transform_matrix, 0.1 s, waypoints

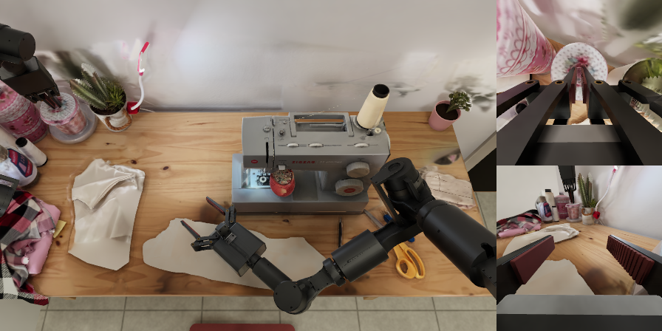R 380 118 110, 66 72 -22, 74 -68 0, 84. L 712 566 148, 24 10 -96, 39 -92 1, 7. Camera 24 -28 1050, 47 0 -88, 1 -100 0
right matrix: 0.150 0.735 0.661 0.380 0.160 -0.678 0.718 0.118 0.976 -0.002 -0.220 0.110; gripper: 0.084
left matrix: 0.886 0.393 0.245 0.712 0.381 -0.919 0.098 0.566 0.264 0.006 -0.965 0.148; gripper: 0.007

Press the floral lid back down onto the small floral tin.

right matrix: 0.152 0.736 0.660 0.380 0.161 -0.677 0.718 0.119 0.975 -0.003 -0.221 0.110; gripper: 0.085
left matrix: 0.887 0.393 0.244 0.712 0.380 -0.920 0.097 0.567 0.262 0.006 -0.965 0.145; gripper: 0.000
